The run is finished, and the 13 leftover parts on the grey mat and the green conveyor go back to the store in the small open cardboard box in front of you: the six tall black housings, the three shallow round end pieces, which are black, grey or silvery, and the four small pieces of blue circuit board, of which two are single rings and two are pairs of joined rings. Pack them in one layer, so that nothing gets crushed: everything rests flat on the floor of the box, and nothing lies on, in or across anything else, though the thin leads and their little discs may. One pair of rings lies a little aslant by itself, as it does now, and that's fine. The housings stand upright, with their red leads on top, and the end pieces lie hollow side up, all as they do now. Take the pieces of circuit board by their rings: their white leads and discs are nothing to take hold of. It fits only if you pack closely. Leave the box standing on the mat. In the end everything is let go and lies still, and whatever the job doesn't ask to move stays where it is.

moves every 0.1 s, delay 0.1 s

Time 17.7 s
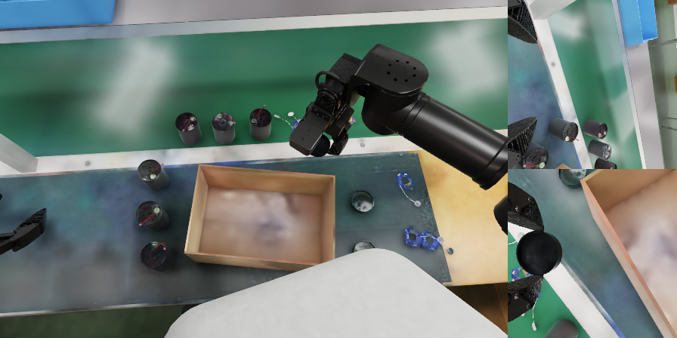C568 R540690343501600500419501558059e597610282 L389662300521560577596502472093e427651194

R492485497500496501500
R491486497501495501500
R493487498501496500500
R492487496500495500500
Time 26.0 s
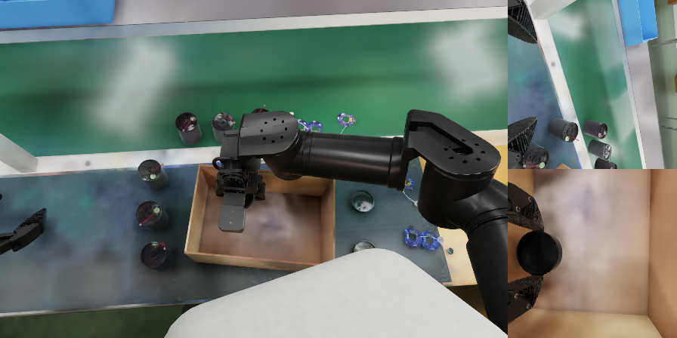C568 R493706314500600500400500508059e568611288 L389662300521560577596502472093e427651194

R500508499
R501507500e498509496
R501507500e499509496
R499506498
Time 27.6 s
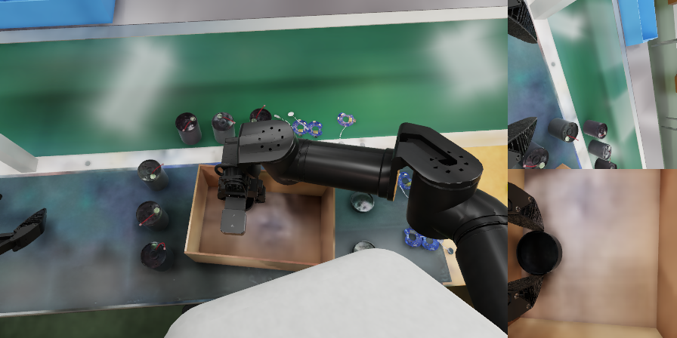C568 R493714314500600500400500508059e566616285 L389662300521560577596502472093e427651194

R499502499
R499502499
R499502499
R499502499
R499502499
R499502499
R499502499
R499502499
R499502499
R499502499
R500502499
R500502499
R499502499
R499502499500501500514
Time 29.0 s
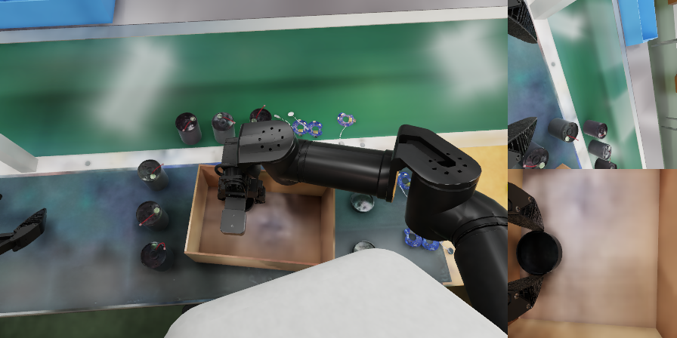C568 R493714314500600500400500508059e566617285 L389662300521560577596502472093e427651194

R500502499500501500506
R500502498
hold
hold
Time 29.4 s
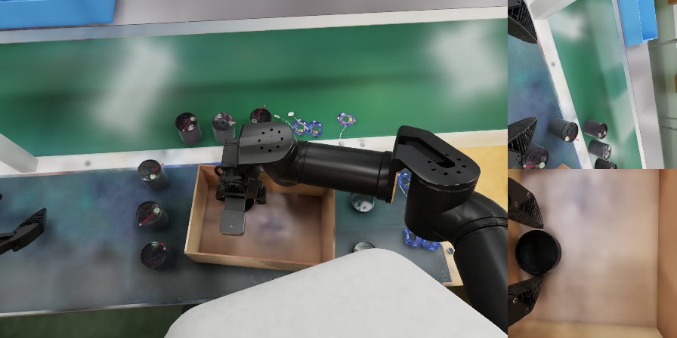C568 R493715314500600500400500509065e566617285 L389662300521560577596502472093e427651194

hold
R500494500
R500488499
R500484500
R499483502
R499483502
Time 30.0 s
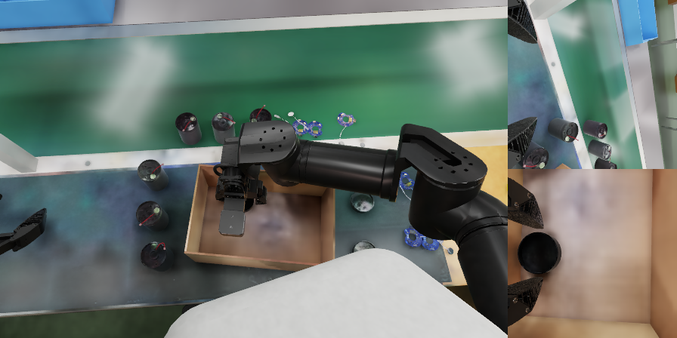C568 R493711313500600500400500509065e567616285 L389662300521560577596502472093e427651194

R499483501
R500483501
R500484501
R500484501
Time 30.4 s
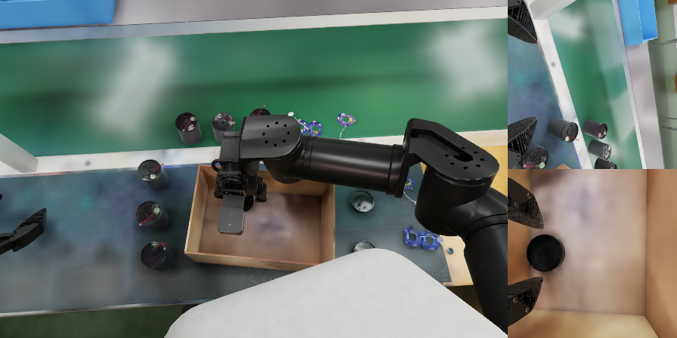C568 R493705313500600500400500509065e569614286 L389662300521560577596502472093e427651194

R499484501e504500500
R499483502e504500500
R499484500
R500485500
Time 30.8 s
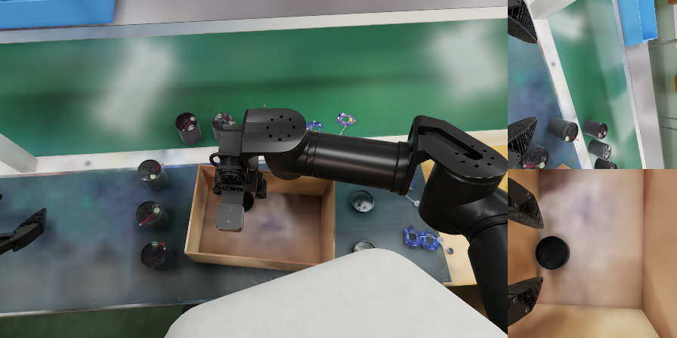C568 R493699313500600500400500509065e571613287 L389662300521560577596502472093e427651194

R500484501
R499483502
R499484502
R500484502
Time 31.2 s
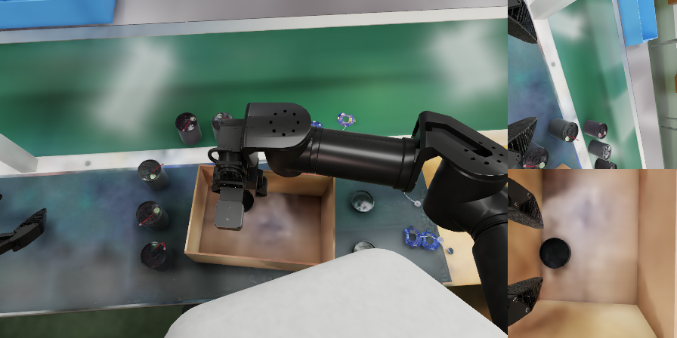C568 R492693312500600500400500509065e572612287 L389662300521560577596502472093e427651194

R500484502
R500483502
R500483502
R500483502e502486505
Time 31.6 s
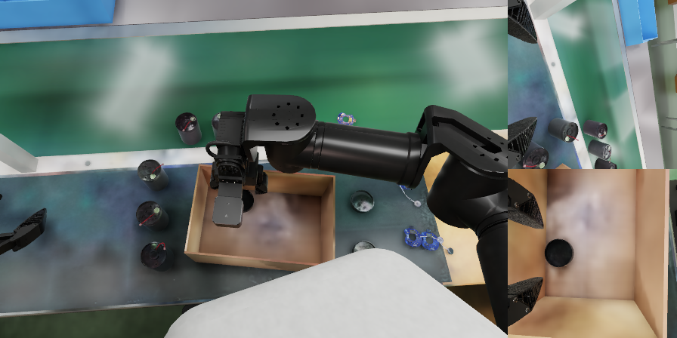C568 R493687312500600500400500509065e573609288 L389662300521560577596502472093e427651194

R500483501e502484506
R501483503
R501485502
R500485501
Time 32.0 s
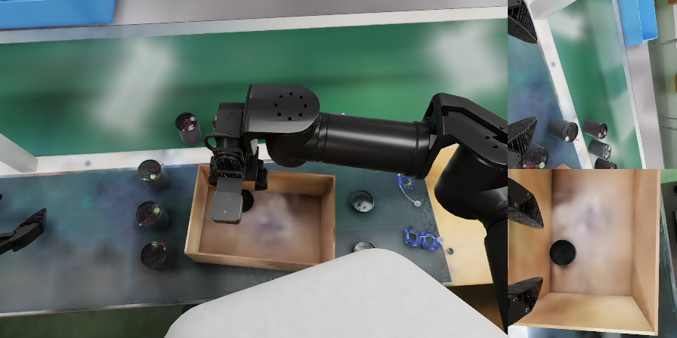C568 R492681312500600500400500509065e574605290 L389662300521560577596502472093e427651194

R500484501499502500500
R500483502499503500500e501485504
R500483502499503500500e502483505
R502484504498506500500
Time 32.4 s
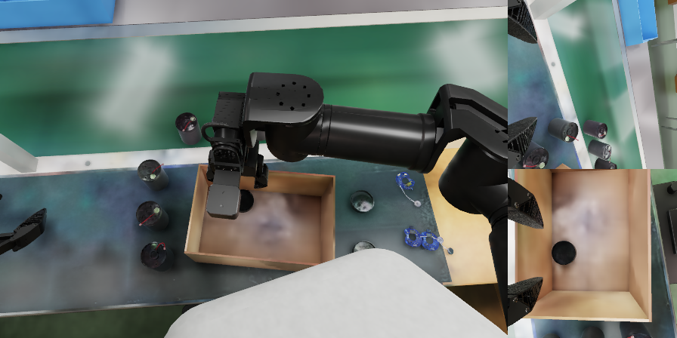C568 R492675312500600498401500512065e574602291 L389662300521560577596502472093e427651194

R503487505495510501500
R505489508494511502500
R506491512495511502500e505490502
R508495513495512501500e505489502
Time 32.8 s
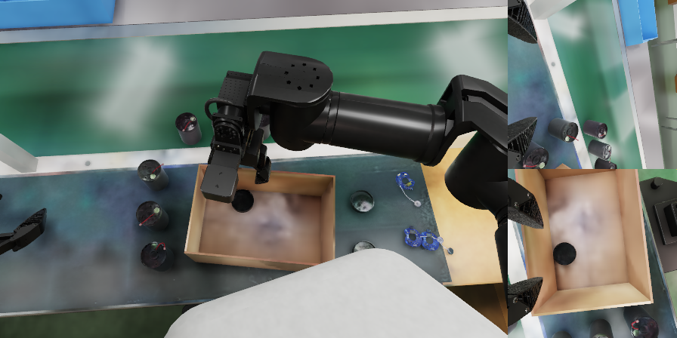C568 R493671314498600491403500524065e575599291 L389662300521560577596502472093e427651194

R509496515495512501500
R509498514495512502500
R508498514495512503500
R508499512495512503500
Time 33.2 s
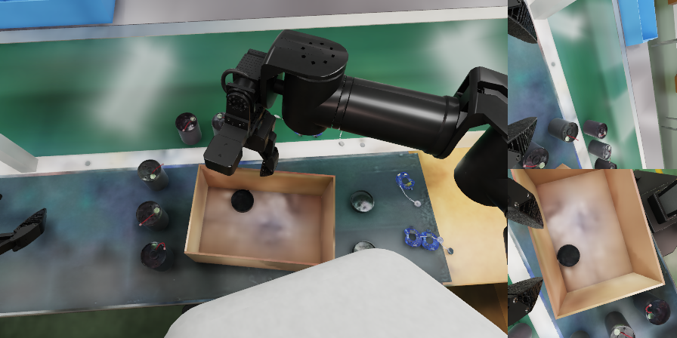C568 R496669319493598484408500540065e577597291 L389662300521560577596502472093e427651194

R508500512495512503500
R508500512495512503500e506497500
R508501513495513503500e506496500
R510501514496513502500
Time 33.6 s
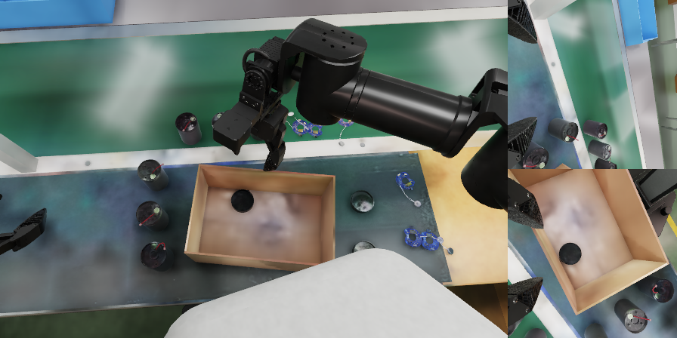C568 R499670323485596478417500555065e580598291 L389662300521560577596502472093e427651194

R509502514497512502500
R507503513497512503500
R507503512496513504500
R508503512496514504500
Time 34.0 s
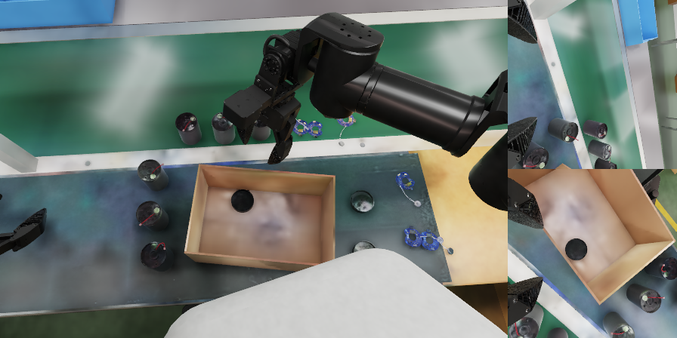C568 R502671328478595477428500569065e583598290 L389662300521560577596502472093e427651194

R508504512497514504500
R507504511497513504500
R507504511497513503500
R507505511498514503500
